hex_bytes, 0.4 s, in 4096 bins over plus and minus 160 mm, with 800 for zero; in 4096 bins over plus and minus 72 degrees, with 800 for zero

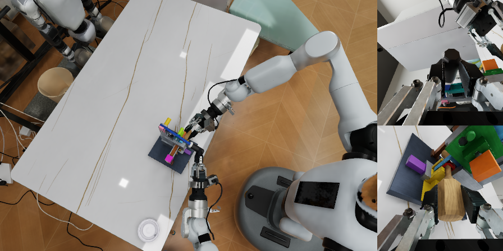R -11 1039 291, -73 35 -58, -62 -71 35, 34. L 41 923 200, 3 -16 99, -31 94 16, 23. Camera 1100, 0 95 31, 100 0 0

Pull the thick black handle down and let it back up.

800800800800800800FFF7DC6CE80877F80B72BFFF
